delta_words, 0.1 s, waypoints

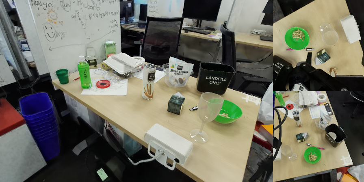R 358 36 431, -8 100 4, -92 -6 -39, 88. Camera 527, 1 53 85, 100 -2 0

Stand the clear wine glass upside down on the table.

R left 5 down 15 away 5
